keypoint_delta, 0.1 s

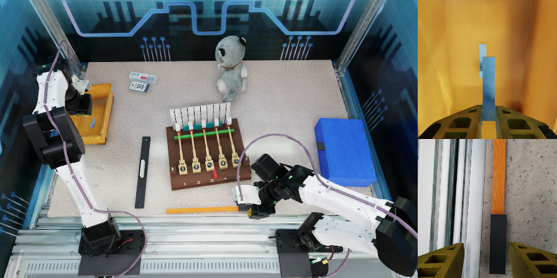R 130 900 271, -42 91 -6, -7 4 100, 35. L -445 852 598, 0 99 14, 100 0 3, 9. Camera 956, 0 87 50, 100 0 0

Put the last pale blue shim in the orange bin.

R494517506495502514499498505 L507530505490500502507500503
